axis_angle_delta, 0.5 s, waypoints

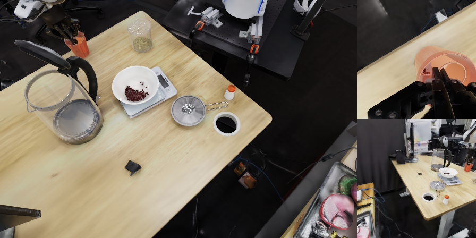R 494 -487 68, -11 10 -99, -65 74 15, 5. Camera 866 188 715, -39 -22 -89, -50 87 0

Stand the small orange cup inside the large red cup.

position: 0.9 -0.8 -0.8; rotation: -0.36 -0.92 0.17 1.2; gripper: 0.0
